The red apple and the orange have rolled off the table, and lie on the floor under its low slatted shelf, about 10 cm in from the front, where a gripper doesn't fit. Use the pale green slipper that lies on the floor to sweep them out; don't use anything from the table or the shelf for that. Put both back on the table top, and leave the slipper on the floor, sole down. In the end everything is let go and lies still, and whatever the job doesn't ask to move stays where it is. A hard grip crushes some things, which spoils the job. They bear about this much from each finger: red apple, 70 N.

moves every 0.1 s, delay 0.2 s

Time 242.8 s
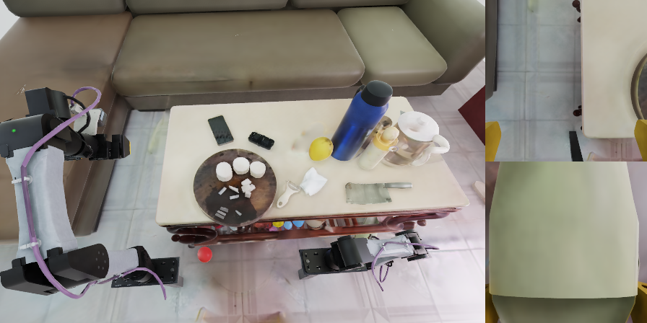C559 R656817314533579552580507440082 L406635341498587548600499506093

R493499503
R493498503
R494498503
R495498503
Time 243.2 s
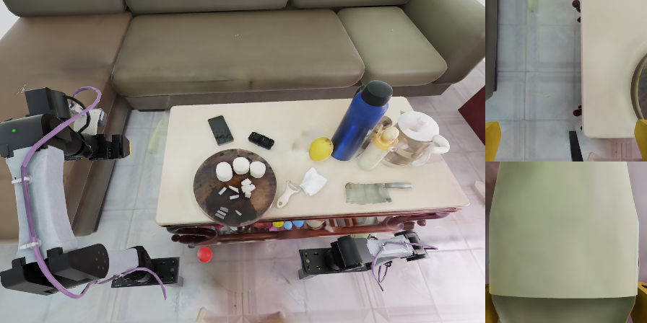C559 R655818314533578552580506440082 L406635341498587548600499506093

R496498503
R496498503
R496498503
R497498503
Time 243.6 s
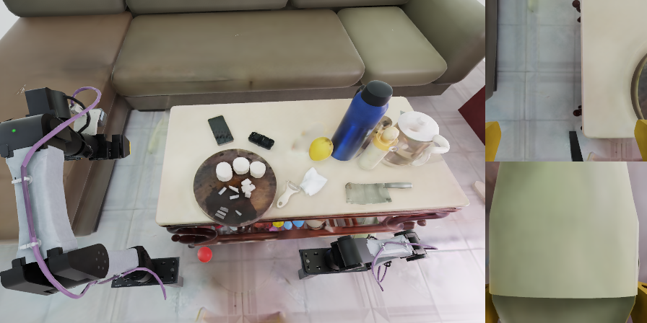C559 R655818314533578552580507440082 L406635341498587548600499506093

R499499502
hold
R502499500
R502499499
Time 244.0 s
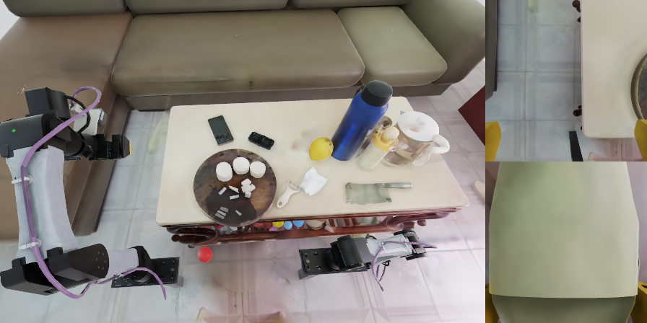C559 R654817314533578553580507440082 L406635341498587548600499506093

R502499499
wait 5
R501500500499497501490
R501500500498495501490
R504498500497490500490
R508496501496486500490
R513494502495483500490
R521492502495481499490
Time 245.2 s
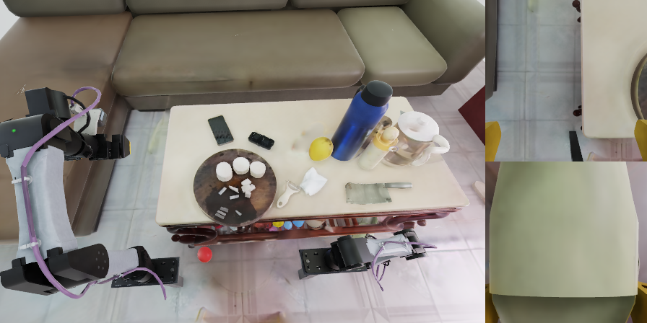C559 R653817314533578553581505442082 L406635341498587548600499506093

R528491503495480498490
R531490504495479497490
R532490506496480497490
R533490507497480497490
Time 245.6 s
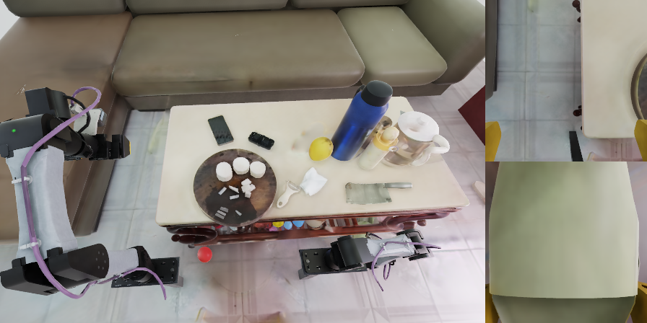C559 R657817316526579555591500458082 L406635341498587548600499506093

R534490509497481497490
R534490510498483496490
R525491510498486498490
R516493509498489500490
